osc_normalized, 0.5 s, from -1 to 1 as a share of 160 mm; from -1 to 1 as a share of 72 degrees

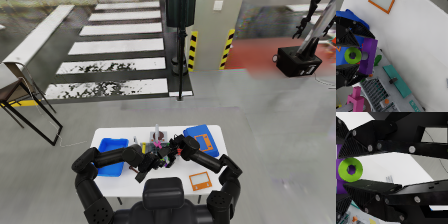R 373 1 212, -14 42 -90, 79 59 16, 76. L 361 6 267, 40 -30 -87, 70 71 7, 30. Camera -77 -35 1304, 64 -1 -77, -5 -100 -2

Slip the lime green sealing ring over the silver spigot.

[0.000, -0.006, -0.007, 0.000, 0.000, 0.000, 0.32, 0.006, -0.002, -0.027, 0.000, 0.000, 0.000, 1.00]
